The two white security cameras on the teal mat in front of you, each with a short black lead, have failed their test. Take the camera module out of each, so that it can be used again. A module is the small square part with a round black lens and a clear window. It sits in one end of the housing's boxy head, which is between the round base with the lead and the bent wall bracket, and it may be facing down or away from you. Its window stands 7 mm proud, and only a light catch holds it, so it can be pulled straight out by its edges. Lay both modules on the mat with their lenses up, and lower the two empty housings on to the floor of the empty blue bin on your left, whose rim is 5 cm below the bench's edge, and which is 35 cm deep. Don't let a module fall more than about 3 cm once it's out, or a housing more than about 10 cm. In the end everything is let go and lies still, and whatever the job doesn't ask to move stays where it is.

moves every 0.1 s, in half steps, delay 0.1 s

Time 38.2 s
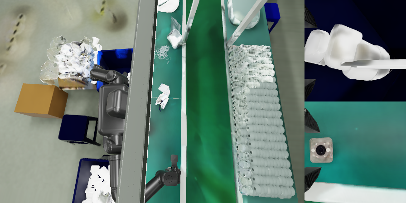C574 R538838210500600500600500497061e462747182 L426925442527585546576510436088e383794399

L496494499
hold
hold
hold
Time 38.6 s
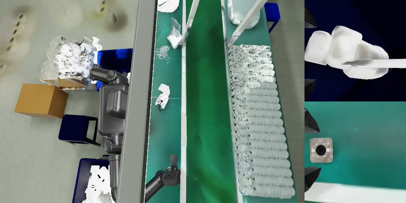C574 R538838210500600500600500497061e462747182 L426924442527585546576510436088e381792400

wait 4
L503490505502502498500e498494502
L510460512508510491500e485476505
L521420517515518485500e472452508
L530382513519526479500e463428510
L546348497520534472500e461410512
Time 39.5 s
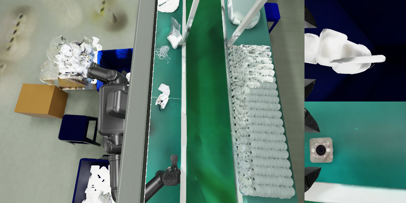C574 R538838210500600500600500497061e462747182 L430912444539578549571509430088e378786401

L556324479519540467500e463396512
L561314452515542466500e470390514
L564310432511542466500e483390515
L561320417505542466500e491398514
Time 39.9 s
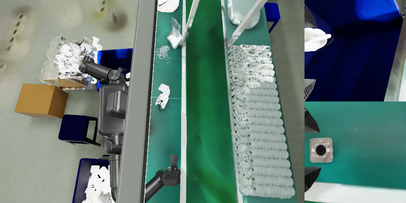C574 R538838210500600500600500497061e462747182 L444875438570558543550504413088e372766403

L551344417502536470500e499412512
L535380430501528478500e504434511
L520428453499518487500e503458507
L506472481499506496500e502482502
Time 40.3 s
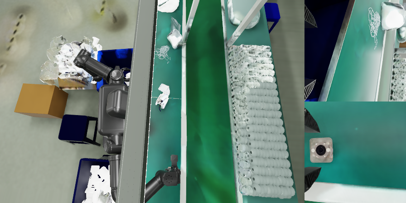C574 R538838210500600500600500497061e462747182 L454846423588541525528498404088e371750406

L501496496
L500500498
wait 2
L514494491501508496500e503504505
L559472472505526487500e512512521
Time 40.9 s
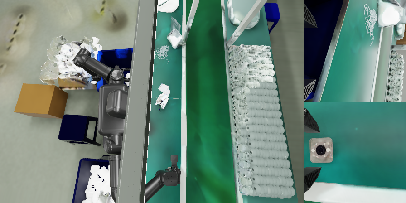C574 R537838210500600500600500497061e462747182 L455843422589540523526497404088e372749407

L612442444512550474500e527526545
L651406406519574459500e543538565
L656380364525594448500e561546577
L631364330535610440500e582548585
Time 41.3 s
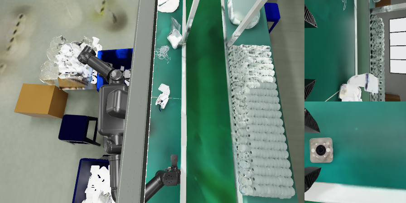C574 R537838210500600500600500497061e462747182 L477830405597520485484506402088e379754416

L586368310547620434500e602544589
L530392310560628431500e620536587
L484432337573630428500e635522578
L461480387584624422500e645506568
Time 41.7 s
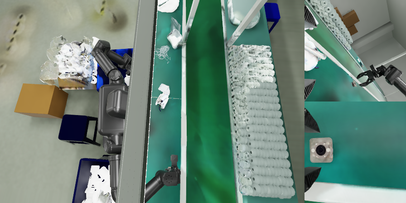C574 R537838210500600500600500497061e462747182 L489808366551504414428556460088e400761434

L470520449593614418500e648490552
L509544506600602415500e645474537
L561540548601586411500e639460521
L609516572595570410500e623448508
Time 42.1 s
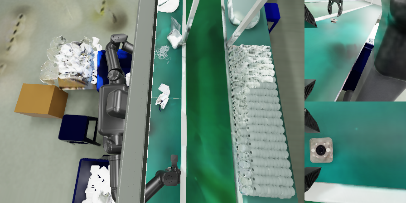C574 R537838210500600500600500497061e462747182 L485815359493559420479578559088e430758444

L639482575586556414500e607444496
L646452562574542422500e590446491
L636430545557532433500e568448486
L606428529540522447500e548458488
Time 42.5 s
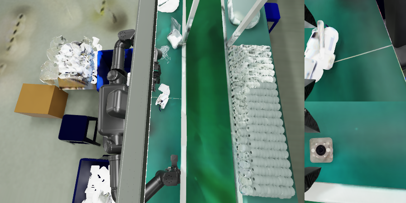C574 R537838210500600500600500497061e462747182 L512811373517593467540524588088e450748444

L565450514524512466500e526476491
L526476503509504488500e509490496
L506492499
L504496501
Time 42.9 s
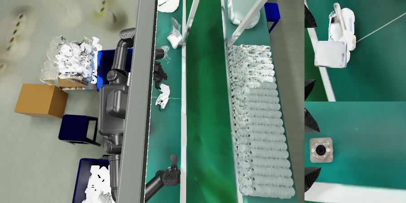C574 R537838210500600500600500497061e462747182 L523804376533592479550502587088e456743442

hold
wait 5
L502510498
L507518497
L505524495
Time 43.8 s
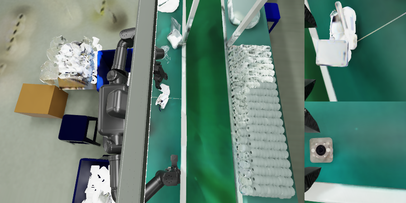C574 R537838210500600500600500497061e462747182 L524804376534592479550501587088e457743442

L504526493
L504526493
L504526493
L503526495
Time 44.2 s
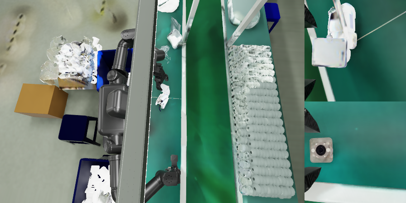C574 R537838210500600500600500497061e462747182 L526808375534592479550501587088e458744442

L501526494
L504526493
L504526493502500500500
L504526493
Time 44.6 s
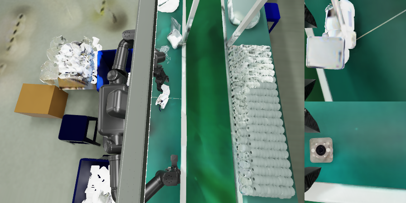C574 R537838210500600500600500497061e462747182 L527813374534592480549501587088e459745441

L501524494
L499516496
L499516496
L503518495
